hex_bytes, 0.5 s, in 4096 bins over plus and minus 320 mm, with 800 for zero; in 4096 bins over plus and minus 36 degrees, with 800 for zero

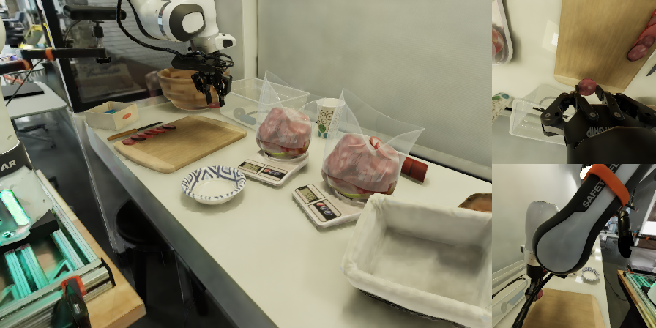R -109 304 1014, 7 99 15, -89 -1 46, 46. Camera 416, -2 47 88, 100 3 0

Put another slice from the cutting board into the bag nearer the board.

7FD7FF7FC800800800F07
